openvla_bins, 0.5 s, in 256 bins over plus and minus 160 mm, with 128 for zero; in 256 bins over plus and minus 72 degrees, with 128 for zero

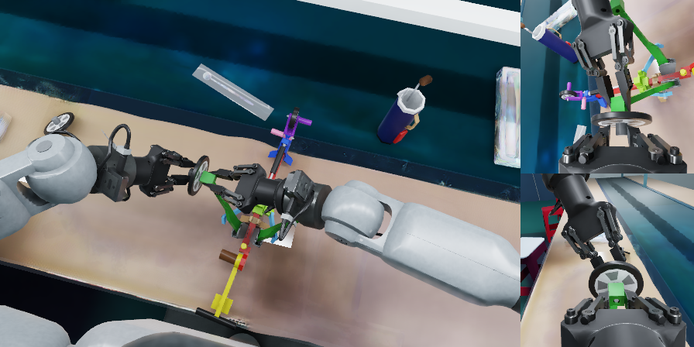R -101 12 878, -82 -16 54, 36 -89 29, 22. L -130 -4 884, 59 0 81, -33 92 23, 25. Camera 1060, 0 -29 -96

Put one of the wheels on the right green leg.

127 130 127 128 128 128 41 106 130 102 127 128 128 70
